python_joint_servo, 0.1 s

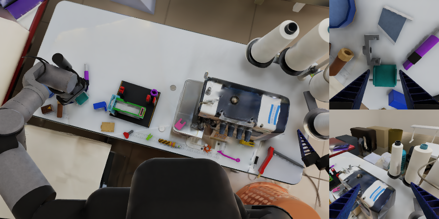R joints 76 -51 -52 -126 11 -41 -10, 243 -417 390, 89 36 -27, 38 -93 2, 103. L joints -64 57 -87 -61 92 52 26, 411 350 25, 5 5 -100, 68 -74 0, 63. Camera 145 -1 1159, 18 0 -98, 0 -100 0
right.servo_j([1.324, -0.886, -0.910, -2.190, 0.194, -0.717, -0.180])
right.gripper.move(0.103)
left.servo_j([-1.113, 0.987, -1.515, -1.061, 1.605, 0.905, 0.458])
left.gripper.move(0.063)

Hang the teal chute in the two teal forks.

left.servo_j([-1.105, 0.968, -1.513, -1.033, 1.609, 0.899, 0.472])
